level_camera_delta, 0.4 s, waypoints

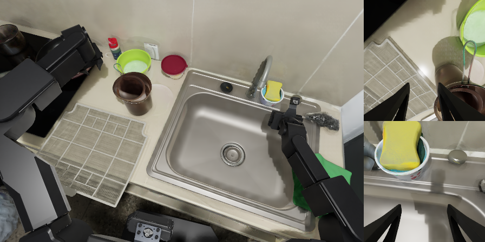R 415 793 443, 18 65 74, 97 0 -23, 65. L -335 644 557, -5 99 10, 83 -1 55, 41. Base. Camera 860, 0 88 47, 100 0 0

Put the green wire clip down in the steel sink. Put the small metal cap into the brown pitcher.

R500500500500500500501 L500500500500500500501 B515487498
